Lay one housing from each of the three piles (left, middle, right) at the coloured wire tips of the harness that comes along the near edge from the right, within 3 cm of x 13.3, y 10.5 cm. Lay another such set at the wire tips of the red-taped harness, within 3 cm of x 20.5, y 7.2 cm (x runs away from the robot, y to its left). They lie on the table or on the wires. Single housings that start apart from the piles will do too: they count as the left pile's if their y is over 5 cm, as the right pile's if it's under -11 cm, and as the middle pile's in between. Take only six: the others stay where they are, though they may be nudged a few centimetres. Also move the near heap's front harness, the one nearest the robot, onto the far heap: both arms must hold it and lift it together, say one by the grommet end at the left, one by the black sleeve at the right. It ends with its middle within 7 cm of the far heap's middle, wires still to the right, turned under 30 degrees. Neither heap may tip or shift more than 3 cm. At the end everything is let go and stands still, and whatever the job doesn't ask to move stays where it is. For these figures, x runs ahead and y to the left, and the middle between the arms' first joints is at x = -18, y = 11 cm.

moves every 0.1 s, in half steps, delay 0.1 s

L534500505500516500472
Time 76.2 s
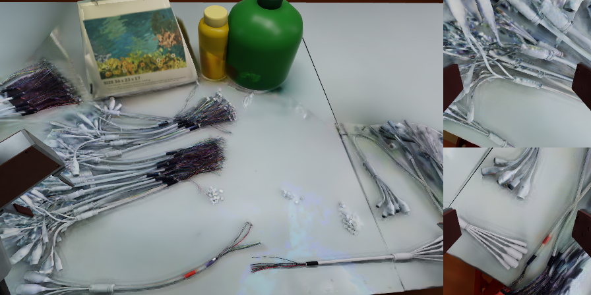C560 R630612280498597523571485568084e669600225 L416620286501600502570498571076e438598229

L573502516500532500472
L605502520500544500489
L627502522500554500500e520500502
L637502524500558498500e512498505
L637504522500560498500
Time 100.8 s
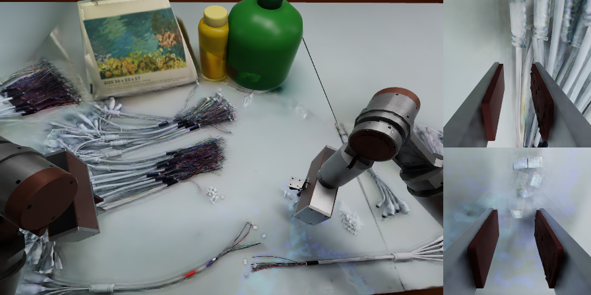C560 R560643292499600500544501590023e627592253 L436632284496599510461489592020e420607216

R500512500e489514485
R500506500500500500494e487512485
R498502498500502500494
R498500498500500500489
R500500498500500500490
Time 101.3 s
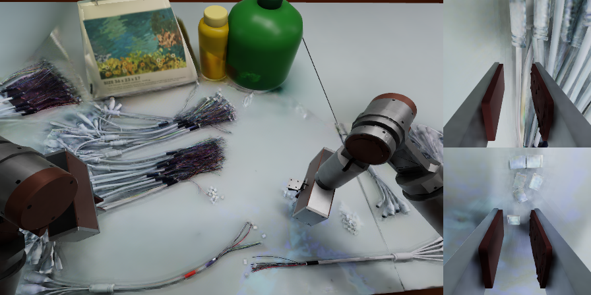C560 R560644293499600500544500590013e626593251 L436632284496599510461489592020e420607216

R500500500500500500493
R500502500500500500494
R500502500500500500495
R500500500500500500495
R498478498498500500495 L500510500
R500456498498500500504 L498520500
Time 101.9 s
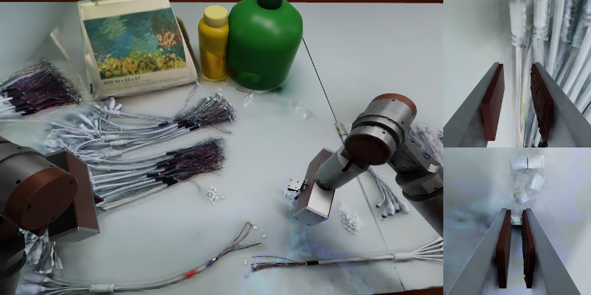C560 R560643292500600499544501590007e624593252 L436633284496599509461490592020e420607215

R475448484 L498522500
R452446466 L500522500
R424470444 L500522500
R403492429e412516467 L500520500
R399502424e409516459 L500516496
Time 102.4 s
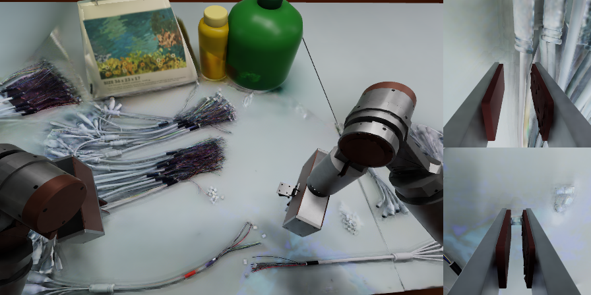C560 R542633279500600499544501590007e612592250 L436639284496599509461490592020e420609212

R405506427 L502514494e513508487
R434526451 L503510492e515508487
R462550473 L505508490
R483542487 L502510494
R496528496 L500510496
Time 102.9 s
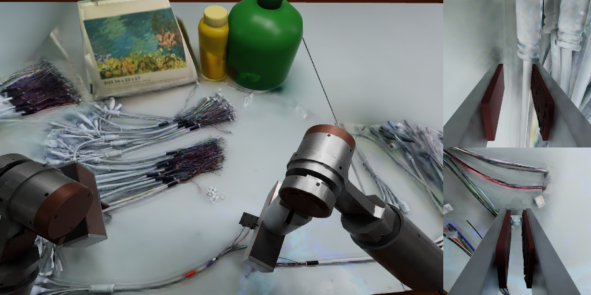C560 R530641269499600499544501590007e601595244 L437642283495599509461490592020e421610210

R502516500500500500514 L500504498500500500494
R502504500500500500508 L500502500500500500494
L500500500500500500491
L500500500500500500491
L500500500500500500494
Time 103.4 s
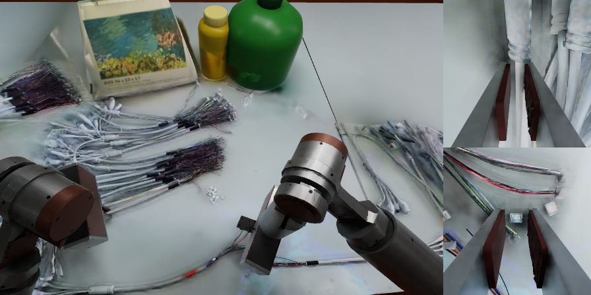C560 R530643269499600499544501590016e601595243 L437643282496599509461490592006e421610209

L500500500500500500495
L500500500500500500495
L500500500500500500495
R496476502
R494450504
R479448514511484509500
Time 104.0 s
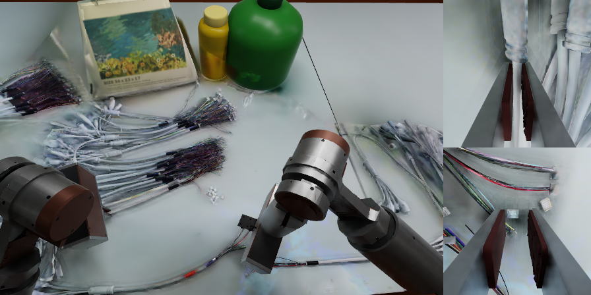C560 R530638270500600499544501590016e601595244 L437643282496599509461490592006e421610209

R466456524523470518500
R456472527526466522500
R451488532526466522500
R449494534525468520504 L500496500502500498495
R449496534525468520500 L500494500502500494495
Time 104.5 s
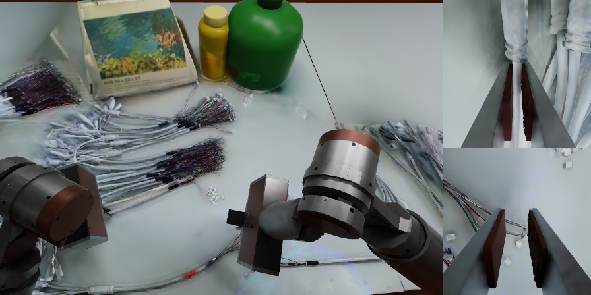C560 R515631279475595520512482598019e606594246 L437642282497599510461490592006e421611208

R449496534524466522500 L500494500503500492495
R449496534524466522500 L500492500505500492495e511504491
R451496532525468520500 L500492500505500492495e513506491
R449498532525466520500 L500494500503500492495
R449498532524466522500 L498494500503500492495
